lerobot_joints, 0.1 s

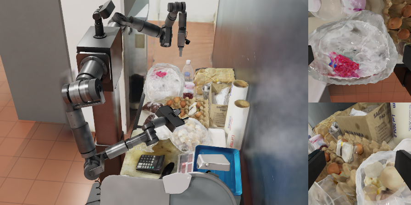R joints 105 -76 -107 -101 63 48 -22, 453 -74 213, 59 77 -26, 69 -64 -34, 63. L joints -148 -62 126 -119 -78 134 -70, 420 401 371, 0 -2 -100, -3 -100 2, 80. Camera 449 -1623 1348, -8 82 -56, 99 10 0
{"right_j1.pos": 105.3, "right_j2.pos": -75.6, "right_j3.pos": -107.0, "right_j4.pos": -101.0, "right_j5.pos": 62.9, "right_j6.pos": 48.1, "right_j7.pos": -21.7, "right_grip.pos": 78, "left_j1.pos": -147.7, "left_j2.pos": -62.1, "left_j3.pos": 125.7, "left_j4.pos": -118.6, "left_j5.pos": -77.8, "left_j6.pos": 133.6, "left_j7.pos": -70.0, "left_grip.pos": 100}

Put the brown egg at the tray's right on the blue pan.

{"right_j1.pos": 111.5, "right_j2.pos": -76.1, "right_j3.pos": -111.0, "right_j4.pos": -98.2, "right_j5.pos": 66.6, "right_j6.pos": 51.0, "right_j7.pos": -23.2, "right_grip.pos": 77, "left_j1.pos": -147.7, "left_j2.pos": -62.1, "left_j3.pos": 125.7, "left_j4.pos": -118.6, "left_j5.pos": -77.8, "left_j6.pos": 133.6, "left_j7.pos": -70.0, "left_grip.pos": 100}
